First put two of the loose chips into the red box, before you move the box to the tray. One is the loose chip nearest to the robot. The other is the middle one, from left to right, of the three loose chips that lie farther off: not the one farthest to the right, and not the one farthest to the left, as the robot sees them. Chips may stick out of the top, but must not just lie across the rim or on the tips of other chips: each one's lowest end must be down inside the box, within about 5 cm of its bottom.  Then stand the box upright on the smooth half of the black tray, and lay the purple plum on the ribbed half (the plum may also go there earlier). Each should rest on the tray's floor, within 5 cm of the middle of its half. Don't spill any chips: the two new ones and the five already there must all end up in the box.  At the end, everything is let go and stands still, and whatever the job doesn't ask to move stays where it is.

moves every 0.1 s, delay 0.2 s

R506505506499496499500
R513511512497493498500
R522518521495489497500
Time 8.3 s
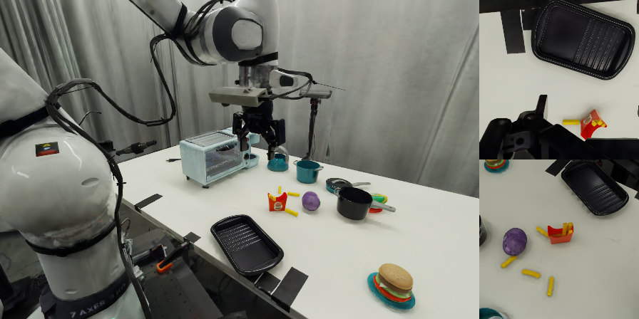C522 R512553385501600502426499567088e425449312

R529523528494486497500
R529522529494486498500
R532524531494486498500
R534525532494486498500
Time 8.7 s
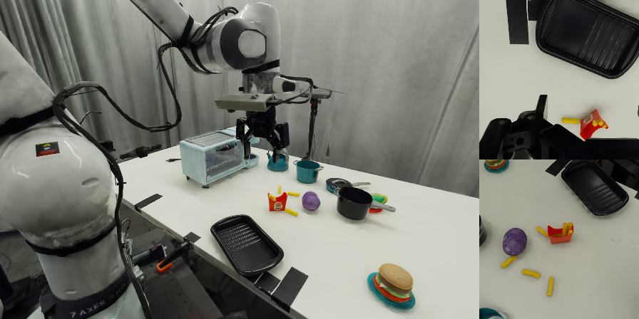C522 R517558390504600498420504560088e431448317

R534525533494486498500
R535526534494486498500
R535527535494486499500
R535526534494486499500
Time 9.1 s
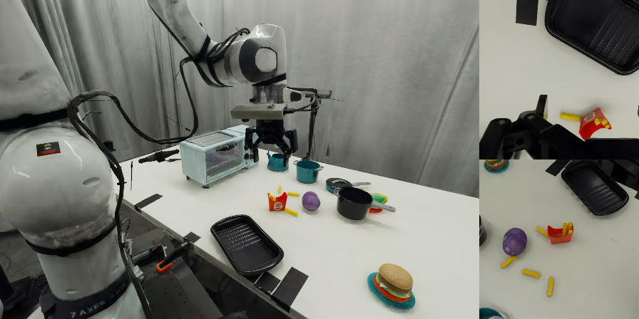C522 R526567399506600493413509548088e444448329

R535526535494486499500
R536527535494486498500
R535526535494486498500
R535527535494486499500
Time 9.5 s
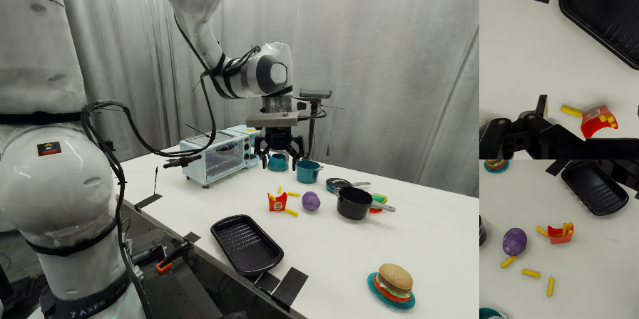C522 R534574407509599488408513537088e456452339

R536528535494486499500
R535527534494487499500
R536528534493486499500
R536528534493486499500
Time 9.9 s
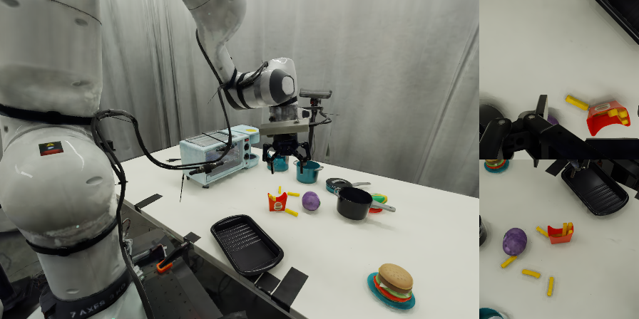C522 R543583415511598484404515525088e466458349

R534527532492487500500
R534527531492487500500
R535527531492487500500
R535526530492488500500
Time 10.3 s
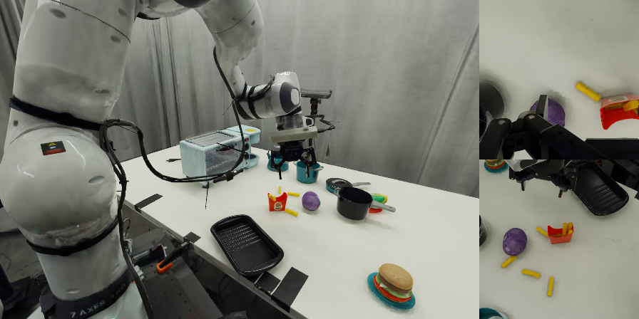C522 R551591424514597481402517512088e475467358

R535527530492490500500
R535528530493491500500
R534526529493492500500
R527519521494494500500
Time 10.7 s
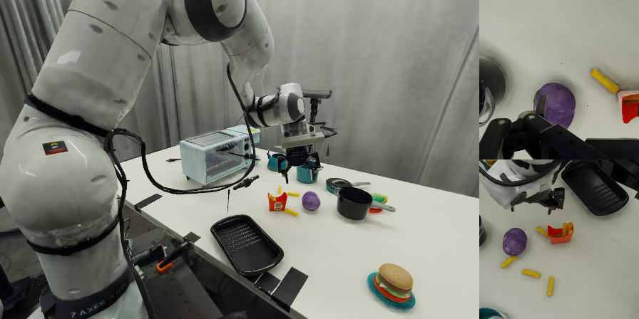C522 R558598431516596478401517503088e481476365

R525516518496496500500
R522513515497497499500
R521511514497498499500
R518510512497498499500
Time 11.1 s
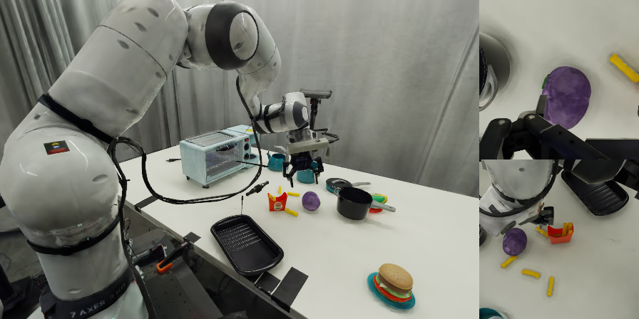C522 R563605437516596476401516500088e486486370

R516509510497498499500
R513506507497498499500
R511505505497498499500
R511504504497498499500
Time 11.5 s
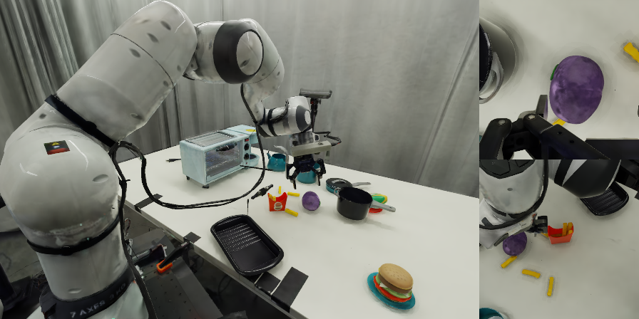C522 R567608440516596477401516499088e488491373

R510505504497498499500
R510505504497498499500
R509505503497498499500
R508502502497498500500
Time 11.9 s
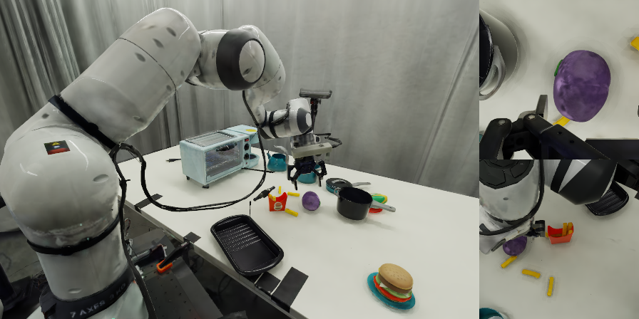C522 R568610441516596477401516499088e489494374

R507500501497498500500
R506498500497498499500
R505498500497498499500
R504498499497499499500
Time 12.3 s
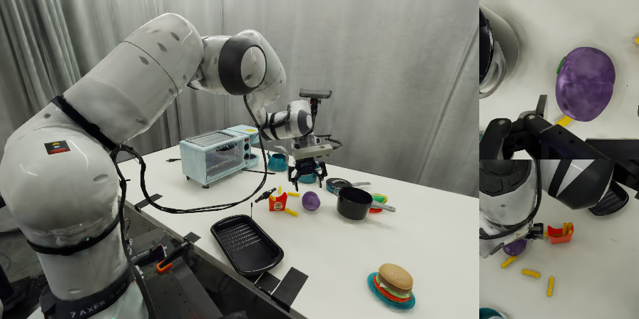C522 R569611442516596476401516499088e489496375

R504498500
R503499500
hold
hold
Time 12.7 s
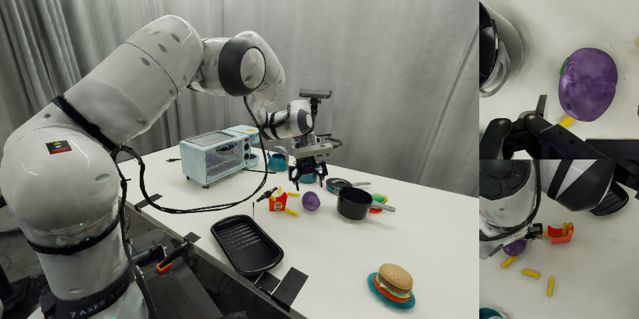C522 R570610442517595474401517498088e489497375

hold
hold
hold
hold
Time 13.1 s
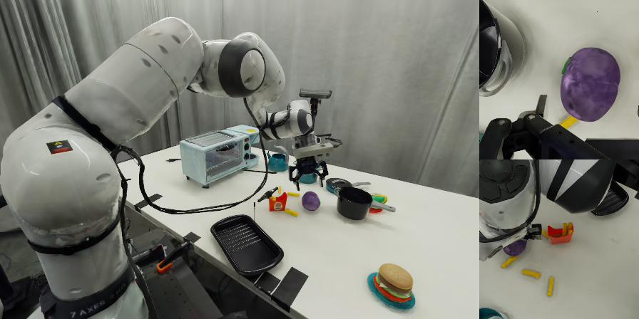C522 R570611442517595474402517497088e489498376

R499507497500498500500
R498514494500497500500
R499522492
R501526492
R502523494
R503520496
R503517497
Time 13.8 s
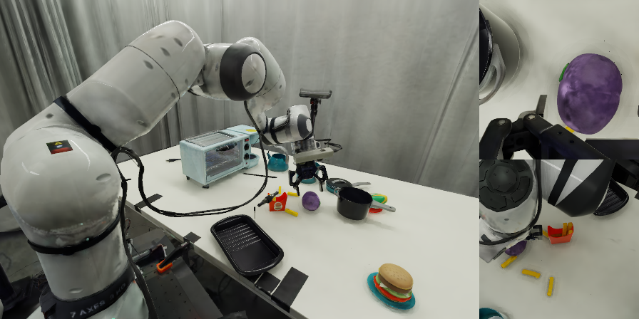C522 R570617439517594472402517495088e490499376

R503514498503499500500
R503511499503499500500
R503511499503499500500
R503511500503500500500
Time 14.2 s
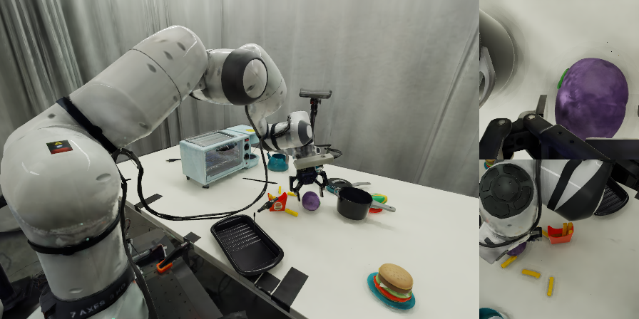C522 R571621438517594472402517495088e490501377

R503510500503500500500
R503509501503500500500
R504508501503500500500
R504507502504500500500
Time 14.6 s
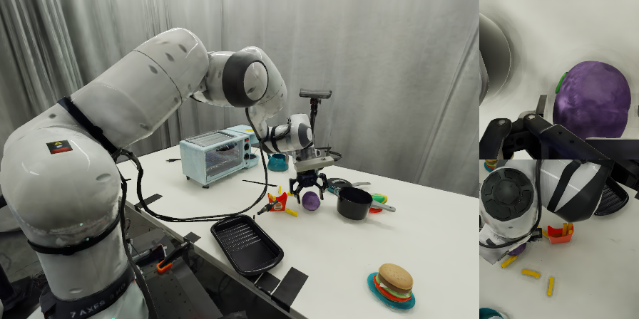C522 R571623437517594471401516495088e491502377

R505506502504500499500
R504505503504500499500
R503504502503500500500
R502503502503500500460
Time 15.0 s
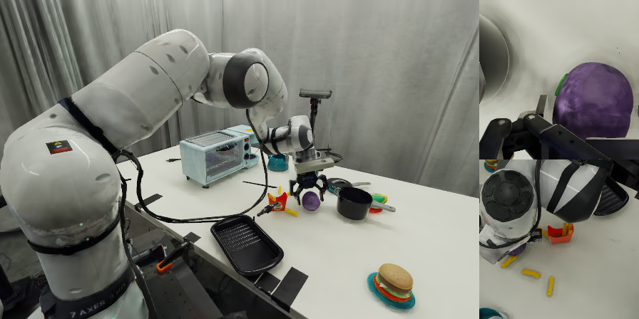C522 R571624437517594472402517495088e491503377

R503503502503500500460
R502503502503500500460
R500502501502500500460
R498502501501500501460
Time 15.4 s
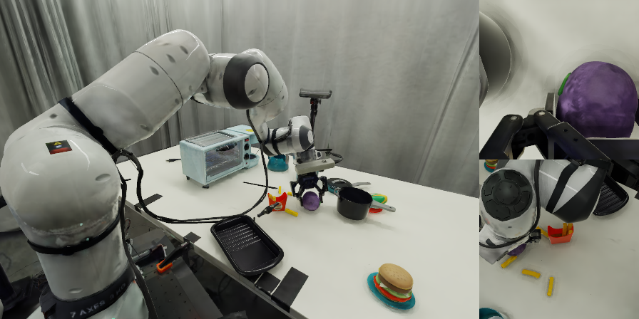C522 R572624437518595473402517495066e491503377

R497502501501500501460
R497502500501500501460
R497501500500499501460
R497501500
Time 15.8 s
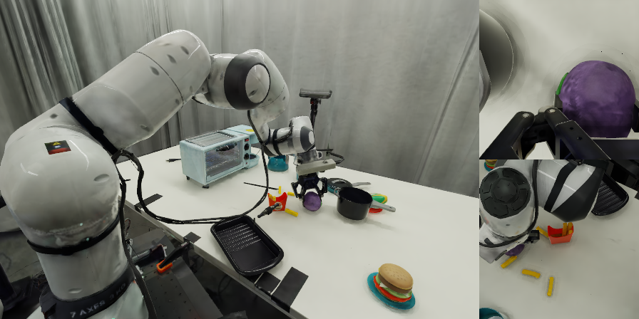C522 R572625437518595475402517495061e492503376

R497500500
R498500499
hold
hold
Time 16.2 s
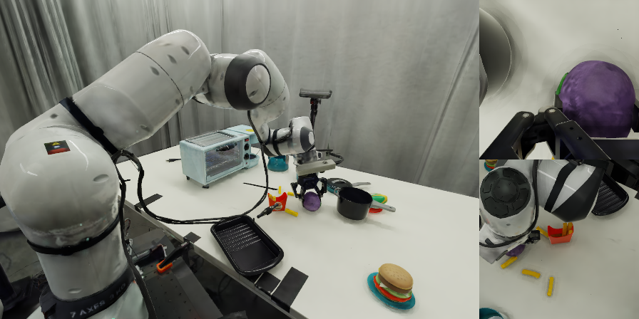C522 R572625438517595475402517495061e492503376

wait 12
R499494499
R499489499
R498479498
R498469498
R491455496
R484445493
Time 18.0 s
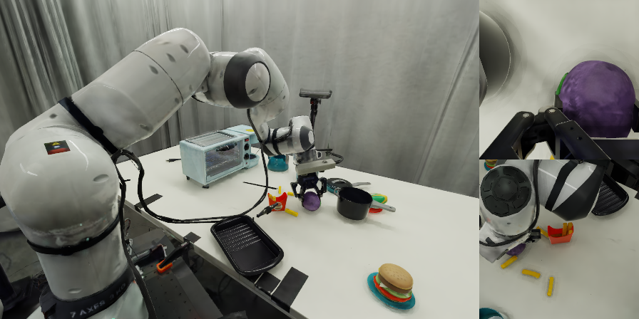C522 R571621437517595474402516494061e491499375

R469439485501502500490
R456436477
R450445473500504500490
R449455472501505499490
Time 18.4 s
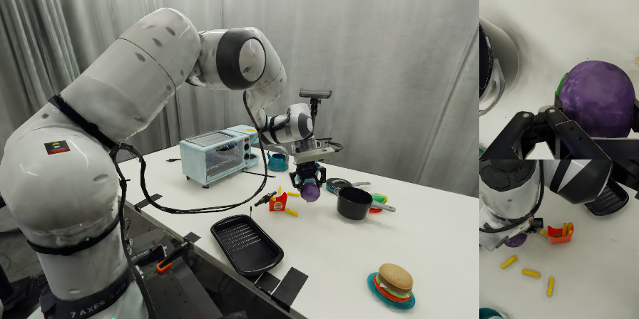C522 R565607434517595474401516493061e486487371

R451464473501506499490
R463475481501505498490
R465479483502505498490
R465481485503506497490
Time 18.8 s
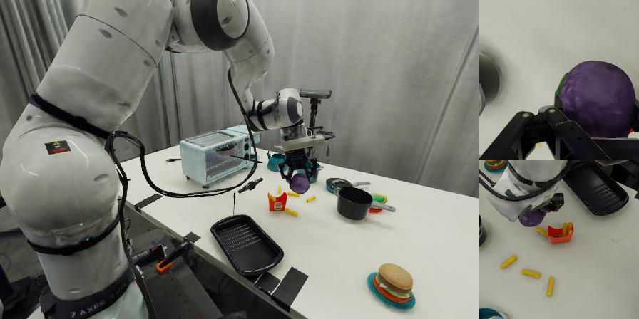C522 R553598426515595472401514495061e479474365

R462481484504506497490
R469483489504505497490
R468483488504505497490
R466484487504505497490
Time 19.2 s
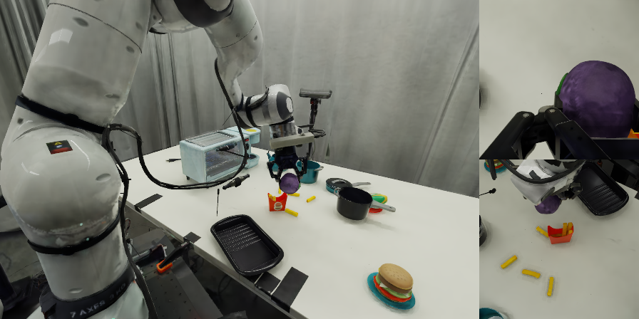C522 R541595419514595471401514498061e472466359

R462485485504506497490
R469486490504505497490
R467488490504505497490
R466490489504505497490
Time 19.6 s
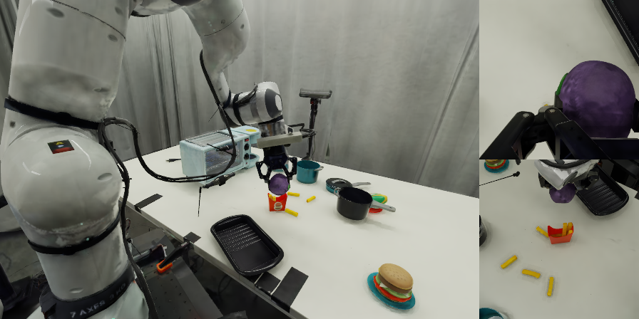C522 R531593414514594470401514500061e467461355

R462492487504506497490
R469492491505505497490
R469494491505505497490
R467497490505505497490
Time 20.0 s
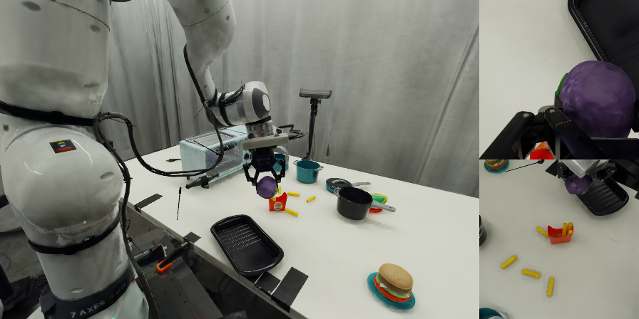C522 R519593407513594469401515502061e460456350

R463500489505506497490
R470499494505505497490
R471504494505505497490
R472508494505506497490
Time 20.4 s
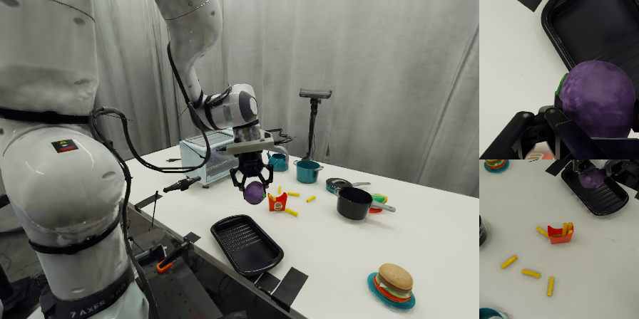C522 R509595401513594469401515505061e456454346

R472513494504506497490
R477510497504505497490
R484512502504504497490
R491511506504504496490
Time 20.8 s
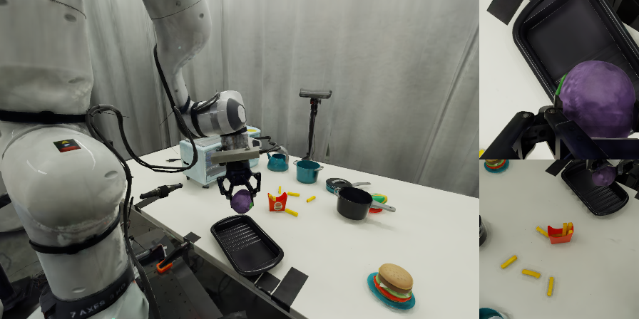C522 R500600396511594469401514507061e454453345

R496512508504504496490
R498512510504504497490
R499512512504504497490
R501509513504503498490
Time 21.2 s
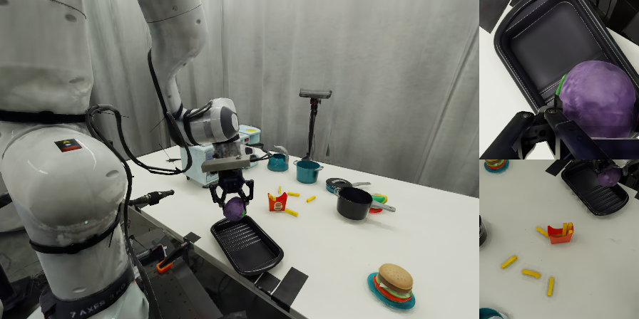C522 R496604394512594469402515509061e454453345

R503508515504503498490
R504507515504503498490
R505508515503503497490
R506509515503503497490
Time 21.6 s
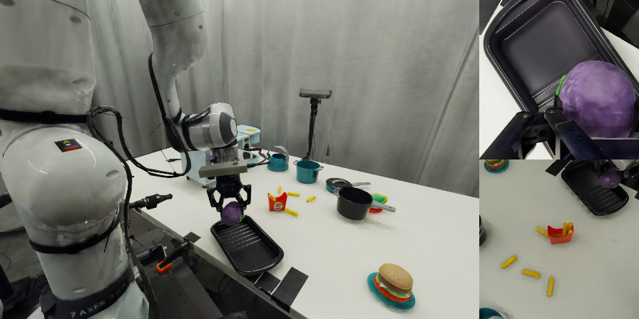C522 R495608393511594469402515509060e455454347

R506509515503503497490
R507506516504503498490
R507503516504503498490
R508501516504503497490
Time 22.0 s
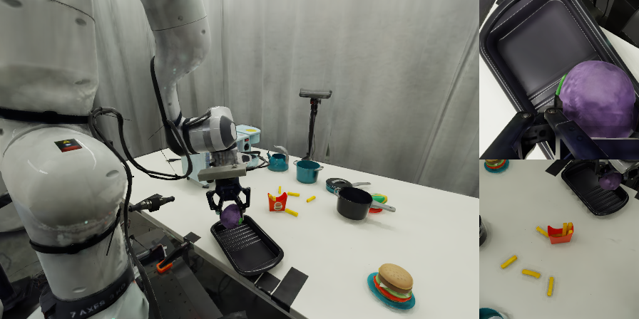C522 R494610393511594469402515509060e456454348

R509499515503503497490
R509499515503503497490
R509499515503503497490
R508500514503502498490
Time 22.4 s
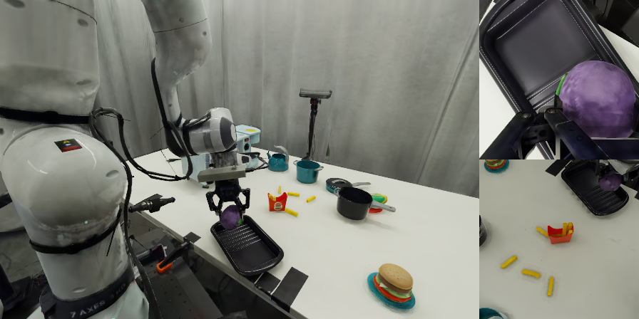C522 R494610393512595470402515510060e457455349

R506500510
R503501506
R501501503
hold
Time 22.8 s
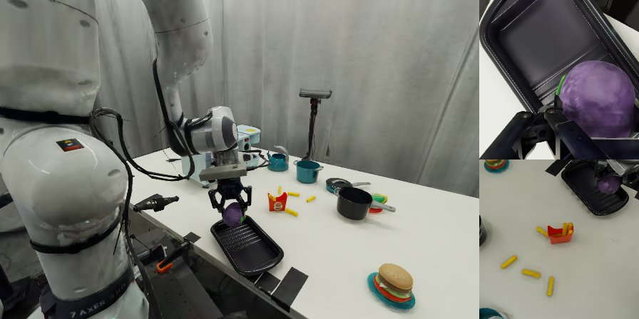C522 R496610397513595472402517512060e457455349

hold
hold
hold
hold
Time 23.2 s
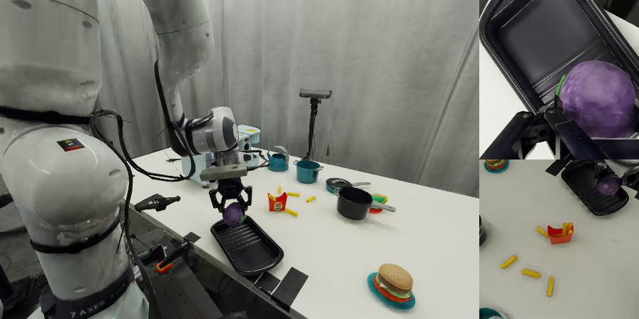C522 R496610397513595472402517512060e458456350

R500506500
R501512501
R500520501
R500526501
R500528501
R500527502
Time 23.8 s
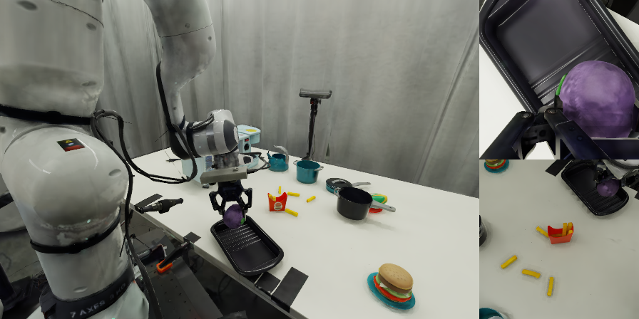C522 R496615397513595472402517512060e460458353

R501522502
R501517502
R501512503
R501508502
